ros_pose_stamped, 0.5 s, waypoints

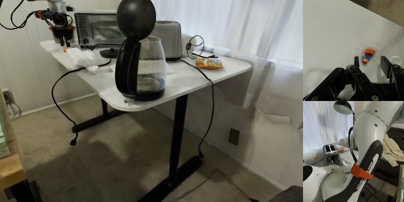R 427 509 43, 2 0 -100, -41 91 -1, 43. Camera 117 -645 273, 57 67 -47, 77 -63 3
pose: {position: {x: 0.4266, y: 0.5085, z: 0.0430}, orientation: {x: -0.207, y: 0.978, z: -0.002, w: 0.012}}
gripper: {position: 0.0428}

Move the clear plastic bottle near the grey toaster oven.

pose: {position: {x: 0.4868, y: 0.4096, z: 0.1194}, orientation: {x: -0.208, y: 0.970, z: -0.102, w: 0.068}}
gripper: {position: 0.0504}
